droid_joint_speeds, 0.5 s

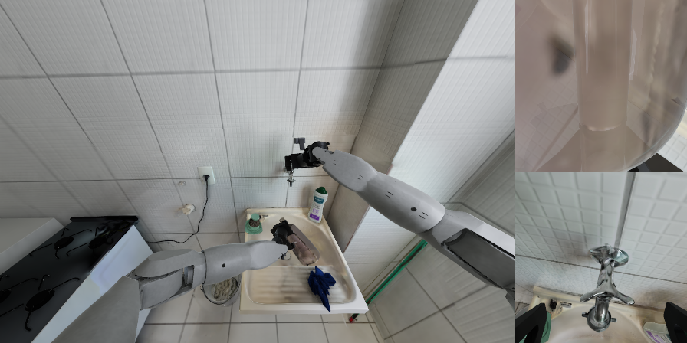R joints -63 -38 56 96 -102 -45 -56, 766 -115 435, 77 14 -62, 17 -98 0, 89. L joints 55 23 -95 -78 -73 32 30, 694 -72 90, 90 -28 -35, 2 81 -59, 32. Torso joints -153. Base. Camera 149 61 779, 85 1 -53, 0 -100 -2

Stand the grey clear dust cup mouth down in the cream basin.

[0.00, 0.00, 0.00, 0.00, 0.00, 0.00, 0.00, 0.01, 0.00, -0.01, 0.00, 0.09, -0.58, -0.24, -0.18, 1.00, 0.000, 0.000, 0.000, 0.000]
